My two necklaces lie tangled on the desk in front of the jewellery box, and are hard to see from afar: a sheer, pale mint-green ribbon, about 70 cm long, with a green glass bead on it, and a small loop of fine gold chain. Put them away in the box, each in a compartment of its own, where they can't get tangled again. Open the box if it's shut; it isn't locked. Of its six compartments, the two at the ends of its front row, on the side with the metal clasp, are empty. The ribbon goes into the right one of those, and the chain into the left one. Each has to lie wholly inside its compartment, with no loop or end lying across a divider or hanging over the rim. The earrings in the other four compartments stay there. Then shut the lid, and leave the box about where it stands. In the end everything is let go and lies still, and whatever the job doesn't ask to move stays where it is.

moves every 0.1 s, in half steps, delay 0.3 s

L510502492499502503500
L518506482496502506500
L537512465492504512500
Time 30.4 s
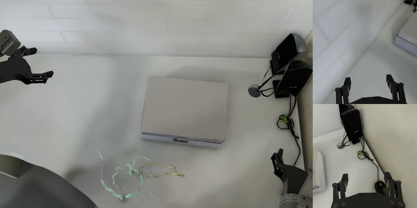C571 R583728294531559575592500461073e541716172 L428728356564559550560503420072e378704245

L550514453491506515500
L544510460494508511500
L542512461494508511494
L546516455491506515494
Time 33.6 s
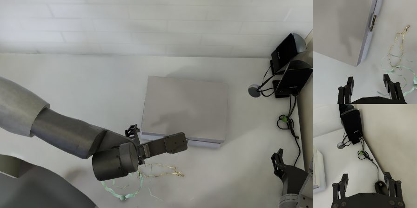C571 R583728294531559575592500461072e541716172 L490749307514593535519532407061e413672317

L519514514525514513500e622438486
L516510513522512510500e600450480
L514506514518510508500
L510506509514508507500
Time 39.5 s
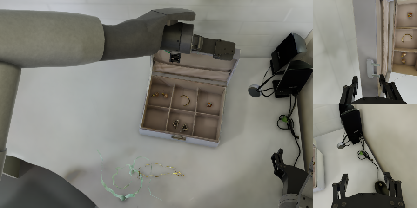C571 R583728294531559575592500461072e541716172 L515729368511593536485537408044e444629316

L500488511490500502500e505518502
L500468504e489506505
L498456490
L500458485
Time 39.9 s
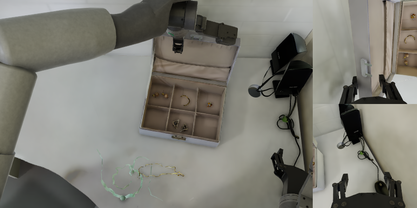C571 R583728294531559575592500461072e541716172 L516729374509595529485530406044e449633316

L500466489
L499486492
L500496496
hold
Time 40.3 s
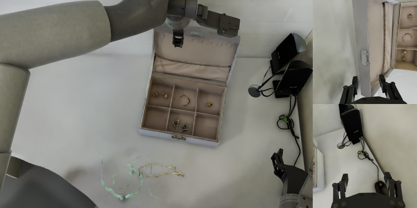C571 R583728294531559575592500461072e541716172 L516722374509596527486528405043e447632316

hold
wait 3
L498502486500500500485
L496504469500500500485
L495508448500502500484
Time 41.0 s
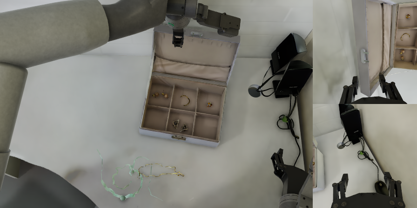C571 R583728294531559575592500461072e541716172 L516720373510596527486528405043e446630316

L496510434498504501492
L497510436
L498516438496504500500
L496522434491506499500
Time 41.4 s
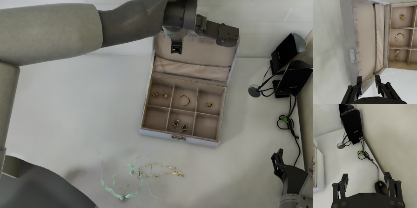C571 R583728294531559575592500461072e541716172 L515722365509596526486528405025e442630317

L497528430489508500500
L497518458495506498500
L497522458493506499500
L497528445489508500500e499494498
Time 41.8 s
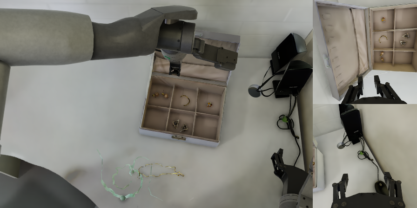C571 R583728294531559575592500461072e541716172 L514726352510597522482523404023e438630318

L497536432487510499500e503494497
L496520460494508500500
L496522460494508500500
L497528447491508499500
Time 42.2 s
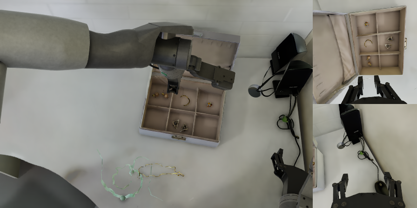C571 R583728294531559575592500461072e541716172 L514731341512598514478517404023e436631319

L495536431487510499500
L497522456491508499500
L497522458492506501500
L499530446491508499500e511508500
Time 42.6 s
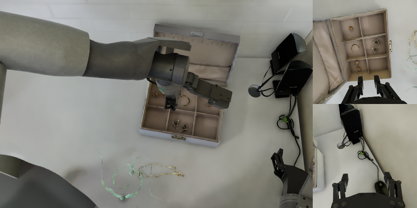C571 R583728294531559575592500461072e541716172 L513736331512599508473511404023e436632319

L499538431489510500500
L496526458494506502500
L501530461497504503500
L505538450497504503500
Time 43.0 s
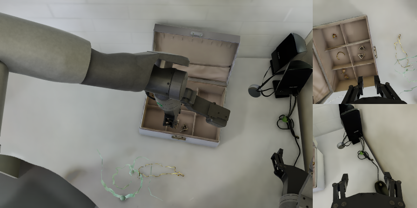C571 R583728294531559575592500461072e541716172 L513741321513599500468504405023e437634319

L505546433496504506500
L503528460
L505530461500502504500
L510540457503502507500e551516487
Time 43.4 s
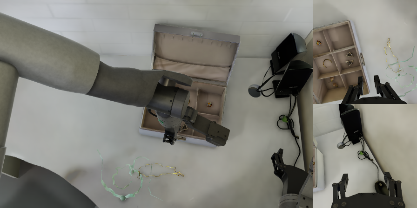C571 R583728294531559575592500461072e541716172 L513748311511599497465501406023e441638319

L512550441502502510500e565522484
L507532469502502506500
L503536471502502506500
L507542469504500505500
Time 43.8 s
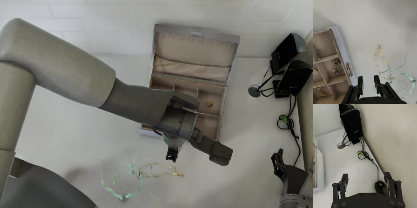C571 R583728294531559575592500461072e541716172 L514755302506600498465500406023e448642318

L505544459500500506500
L505528476e531512487
L504526488e525508487
L504526498503502501500
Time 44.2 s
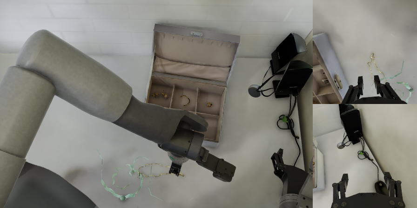C571 R583728294531559575592500461072e541716172 L515762295502600499464500407023e455647316

L500526496
L502522495
L501520497
L501516497
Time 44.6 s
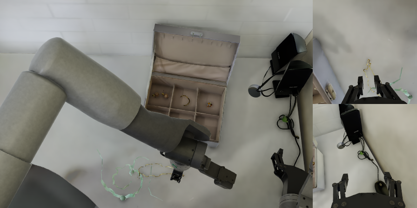C571 R583728294531559575592500461072e541716172 L516767292501600499464500407023e459650314

L500514500
L501512502
L500512500
L500514500
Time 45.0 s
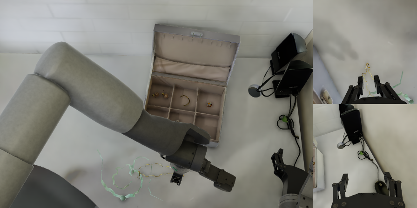C571 R583728294531559575592500461072e541716172 L516770292501600499464500407023e461652313

L500510500e498518501
L500504500e496514502
hold
hold
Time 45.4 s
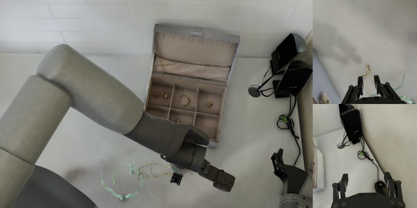C571 R583728294531559575592500461072e541716172 L516772292501600500464500407023e461654313

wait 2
L501510502
L500516500
L501520497
L501520497
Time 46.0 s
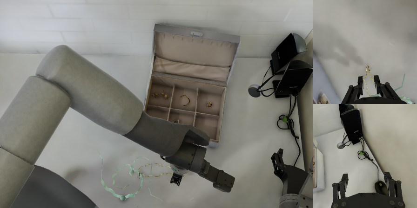C571 R583728294531559575592500461072e541716172 L516773292501600500464500407023e460655313

L499518498
L498514496
L499512498
L499510498e497520499
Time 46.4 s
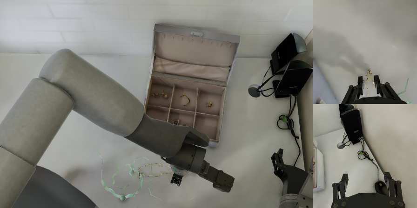C571 R583728294531559575592500461072e541716172 L516776292501600500464500407023e461658313

L499510498e496520500
L501508497
L502506499501500502495
L500506500501500502495
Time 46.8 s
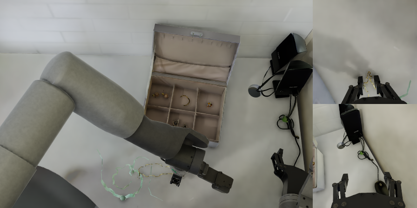C571 R583728294531559575592500461072e541716172 L516778292501600500464500407023e461660313

L500506500500500500494
L500504500500500500494
L501504502502500499494
L499504503502500499495
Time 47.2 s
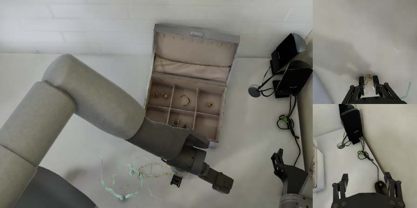C571 R583728294531559575592500461072e541716172 L516779291500600500464500407018e461661312

hold
hold
hold
hold
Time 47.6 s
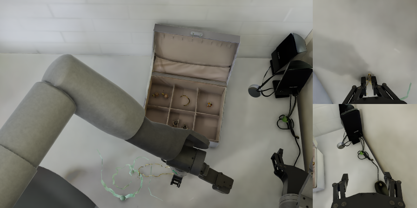C571 R583728294531559575592500461072e541716172 L516780291500600500464500407011e461661312

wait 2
L498504501
L498504501500500500495
L498506501500500500495
L499504503500500500495
hold
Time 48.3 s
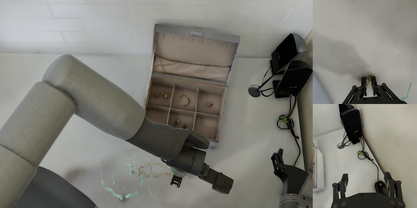C571 R583728294531559575592500461072e541716172 L516780291500600500464500407009e461661312

hold
hold
hold
L499496503502500499507
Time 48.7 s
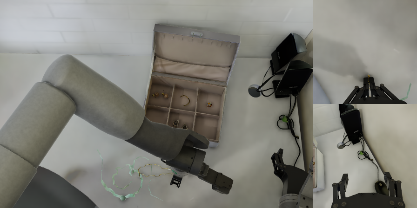C571 R583728294531559575592500461072e541716172 L516780291500600499464499407003e461661312

L499490503
L498472501500498500500
L499458503500496500500
L492444506500486496500
L482436503499480492500
L474428504498474490500
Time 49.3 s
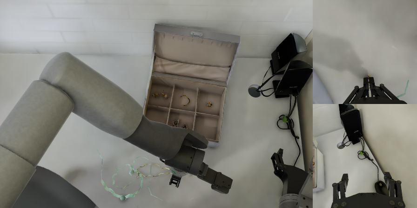C571 R583728294531559575592500461072e541716172 L515777291500600500465500406003e459660313

L470424506498468490500
L473422513499466487500e430448520
L475422517501468487500e430444514
L474422530504468488500
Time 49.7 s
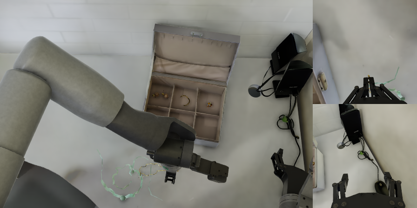C571 R583728294531559575592500461072e541716172 L510765292504600499481500402003e449654318

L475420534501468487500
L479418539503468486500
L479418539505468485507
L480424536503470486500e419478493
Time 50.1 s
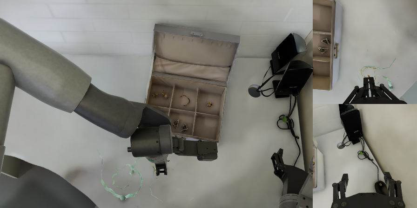C571 R583728294531559575592500461072e541716172 L504750297513599501506501400002e434645321

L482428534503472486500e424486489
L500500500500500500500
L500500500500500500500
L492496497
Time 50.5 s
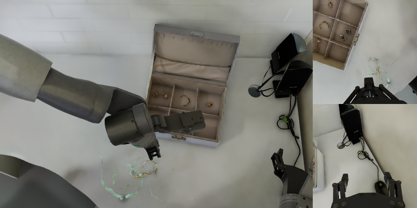C571 R583728294531559575592500461072e541716172 L500735304521598507529501404000e419639321

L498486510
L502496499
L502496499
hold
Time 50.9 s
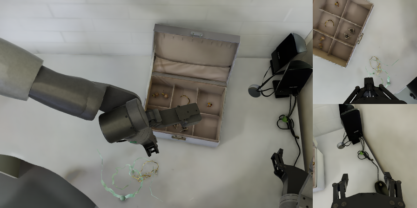C571 R583728294531559575592500461072e541716172 L499734305521597507532500405000e415639320

L498506496498496501514
L496514495497490503507
L489534489495480509507
L485550485494472511500
L481560480492470512508
L481562480490468513506e476672495
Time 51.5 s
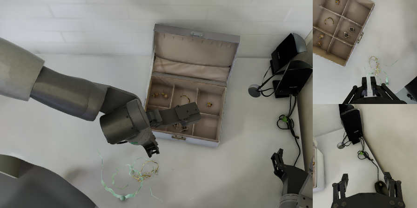C571 R583728294531559575592500461072e541716172 L498735304520598507537499407008e416641320

L483564475488464514510e466712475
L480570467486460512507e478676462
L482572466485464511505
L488558477488476507500
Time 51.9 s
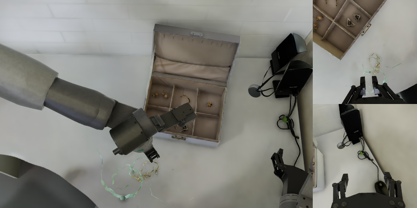C571 R583728294531559575592500461072e541716172 L495746303510599508556501417016e418656321

L493538488493484505500
L495532493497490503500e512496504
L498530494e514488507
L496524502
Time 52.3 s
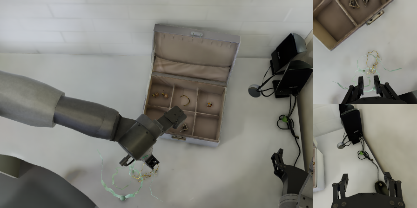C571 R583728294531559575592500461072e541716172 L492758298502600501573499431022e416677316

L497520499501498502500
L498518496
L498514496
L499512498e511488506
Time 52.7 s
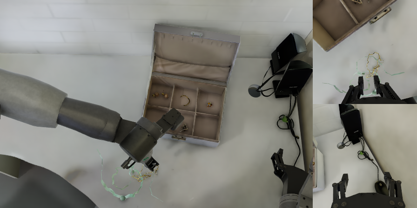C571 R583728294531559575592500461072e541716172 L492763298501600501575500434022e417676317

L499512498e511486506
L499510503
L500512500
L499508498
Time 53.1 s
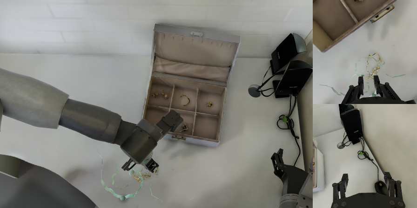C571 R583728294531559575592500461072e541716172 L491766297501600500575499434022e418676317

L498506496
hold
hold
hold
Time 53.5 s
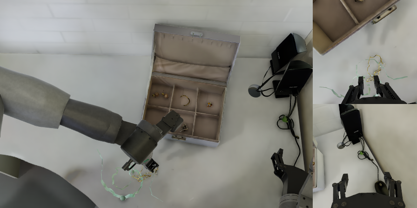C571 R583728294531559575592500461072e541716172 L491767298501600501575500434022e419676317

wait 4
L501510502
L503520501
L500528500
L499530498
L499526498
L499518498
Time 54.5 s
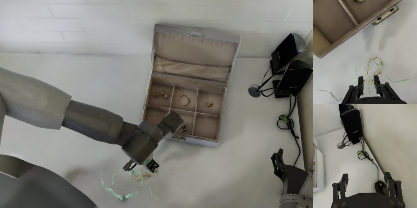C571 R583728294531559575592500461072e541716172 L492770298501600501575500434022e420677317

L500514500
L498514501
L497512499
L497512499
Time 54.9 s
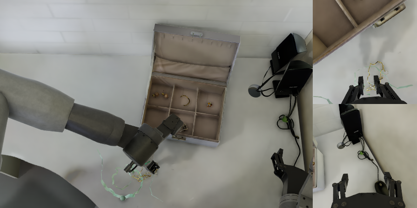C571 R583728294531559575592500461072e541716172 L492775298501600501575500434022e421679316

L500508500
L500508500
L500508500
L499506498
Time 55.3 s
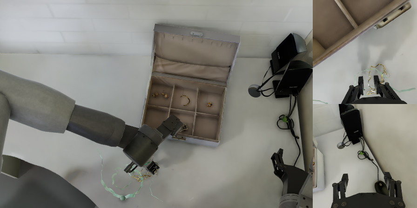C571 R583728294531559575592500461072e541716172 L492777298501600501575500434022e421680316

L499502498498500501495
L499502498498500501495
L499500498500500500494
L501500497500500500494
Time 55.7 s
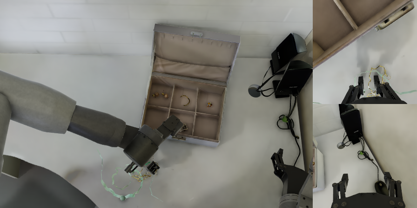C571 R583728294531559575592500461072e541716172 L492778298501600501575500434021e422680315

L500500496500500500494
L499500498500500500495
hold
hold
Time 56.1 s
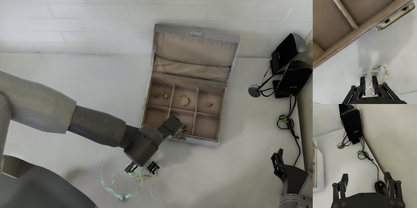C571 R583728294531559575592500461072e541716172 L492778298501600501575500434013e422681315

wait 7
L500500500500500500495
L500500500500500500495
L500500500500500500495
hold
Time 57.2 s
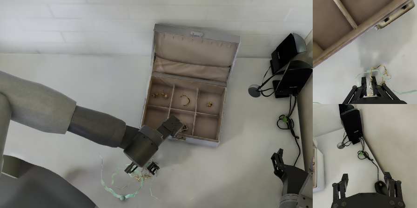C571 R583728294531559575592500461072e541716172 L492778298501600501575500434009e422681315

hold
hold
hold
hold
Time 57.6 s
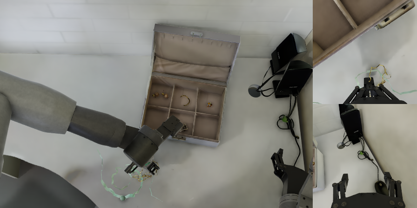C571 R583728294531559575592500461072e541716172 L492778298501600501575500434001e422681315

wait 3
L500494500
L500488500
L503472501
L503460503
L505444502503506497500
L507434501504510494500
L508424499506514493500
